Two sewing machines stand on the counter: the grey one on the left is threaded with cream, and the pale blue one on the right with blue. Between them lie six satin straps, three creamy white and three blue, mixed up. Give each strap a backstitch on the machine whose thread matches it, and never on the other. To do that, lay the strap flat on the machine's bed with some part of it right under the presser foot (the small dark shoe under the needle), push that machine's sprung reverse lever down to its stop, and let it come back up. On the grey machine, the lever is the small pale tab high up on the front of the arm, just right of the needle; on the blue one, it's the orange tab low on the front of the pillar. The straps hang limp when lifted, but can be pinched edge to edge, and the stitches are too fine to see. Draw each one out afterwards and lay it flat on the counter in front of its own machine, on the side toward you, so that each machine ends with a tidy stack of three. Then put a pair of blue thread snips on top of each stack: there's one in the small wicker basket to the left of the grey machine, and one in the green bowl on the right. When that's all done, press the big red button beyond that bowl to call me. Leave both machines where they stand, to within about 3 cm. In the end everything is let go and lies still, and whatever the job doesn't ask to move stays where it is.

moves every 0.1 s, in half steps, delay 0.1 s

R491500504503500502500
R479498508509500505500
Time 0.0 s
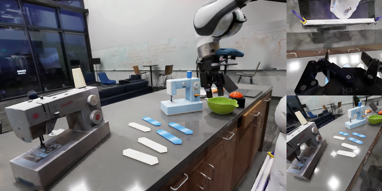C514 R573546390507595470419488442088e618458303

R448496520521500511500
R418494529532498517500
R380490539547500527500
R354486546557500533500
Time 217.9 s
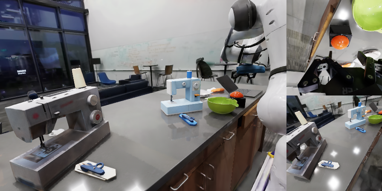C514 R672553498520586547408500540072e600466371

hold
hold
hold
hold
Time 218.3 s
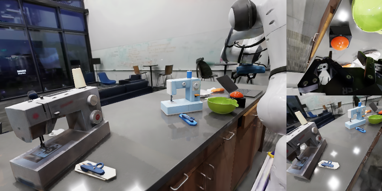C514 R671553497520587546408500539072e600466371

R502500504
R502500504
R502500504
R502500504
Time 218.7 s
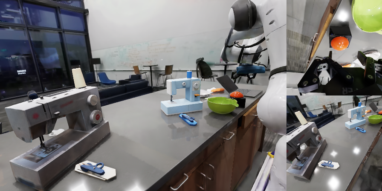C514 R671553497520587546408500539072e600466371

R502500504
R502500504
R502500504
hold
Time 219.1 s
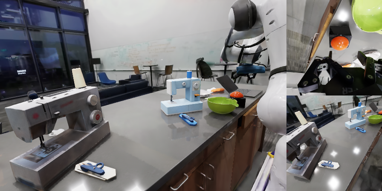C514 R671553497520587546408500539072e600466371

hold
hold
hold
hold
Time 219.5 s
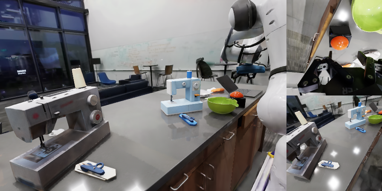C514 R671553498520586546408500539072e600466371

done
